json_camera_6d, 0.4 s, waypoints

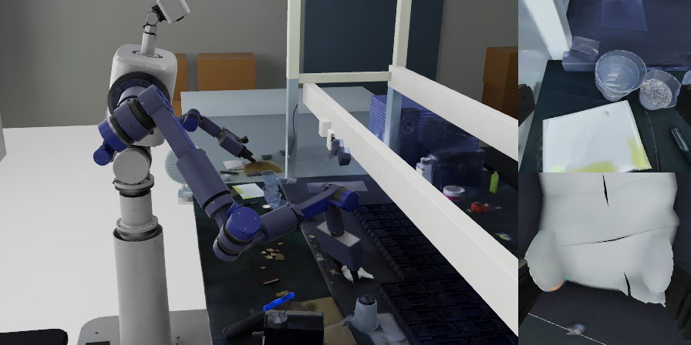R 254 289 1664, 27 83 48, 53 29 -80, 60. L -33 -63 2325, 78 55 30, 13 32 -94, 82. Camera 869, 0 -94 -34
{"right": {"position": [0.254, 0.289, 1.664], "rotation": [0.806, -0.467, 0.364, 0.529, 0.293, -0.796], "gripper": 0.060}, "left": {"position": [-0.033, -0.063, 2.325], "rotation": [0.615, -0.768, -0.180, 0.131, 0.325, -0.937], "gripper": 0.082}}

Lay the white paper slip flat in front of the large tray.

{"right": {"position": [0.251, 0.297, 1.666], "rotation": [0.802, -0.467, 0.373, 0.537, 0.289, -0.792], "gripper": 0.054}, "left": {"position": [-0.033, -0.063, 2.325], "rotation": [0.617, -0.767, -0.180, 0.131, 0.325, -0.936], "gripper": 0.082}}
